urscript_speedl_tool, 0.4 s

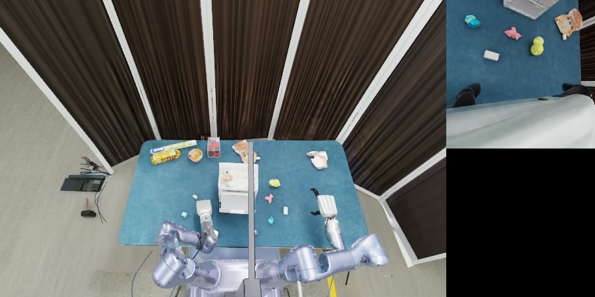R 441 1199 457, -42 77 48, 1 -52 85, 105, tips -7 67 139, -11 157 137, -22 85 85, -38 77 76, -54 79 68. L -97 1399 471, 20 98 4, -19 0 98, 21, tips -6 94 110, 9 115 139, 19 82 84, 31 76 70, 49 80 63. Camera 1411, -1 84 54, 100 1 0

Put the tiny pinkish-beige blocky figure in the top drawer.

speedl(in_tool([0.000, 0.000, 0.000, 0.00, 0.00, 0.00]), a=5) # right
rq_move(0) # right
set_thumb([0.000, 0.000, 0.000]) # right
set_index([0.000, 0.000, 0.000]) # right
set_middle([0.000, 0.000, 0.000]) # right
set_ring([0.000, 0.000, 0.000]) # right
set_little([0.000, 0.000, 0.000]) # right
speedl(in_tool([-0.010, -0.001, -0.042, -0.01, 0.00, 0.00]), a=5) # left
rq_move(255) # left
set_thumb([0.000, 0.000, 0.000]) # left
set_index([0.000, 0.000, 0.000]) # left
set_middle([0.000, 0.000, 0.000]) # left
set_ring([0.000, 0.000, 0.000]) # left
set_little([0.000, 0.000, 0.000]) # left
